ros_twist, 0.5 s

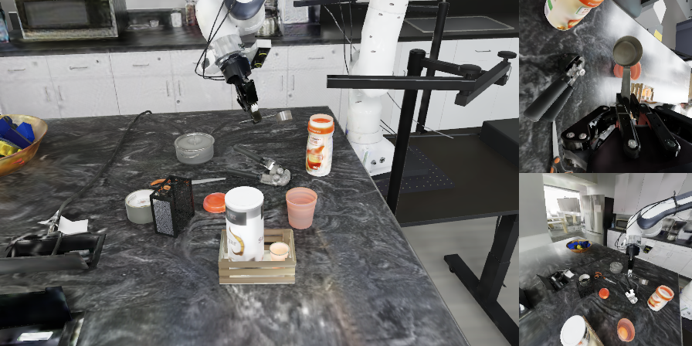R 411 244 207, -28 61 -75, -4 77 64, 16. Camera 606 1318 685, -16 -85 -51, -98 19 -1

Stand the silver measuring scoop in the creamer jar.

twist: {linear: {x: -0.036, y: -0.011, z: 0.082}, angular: {x: 0.44, y: -0.40, z: 0.40}}
gripper: {position: 0.000}
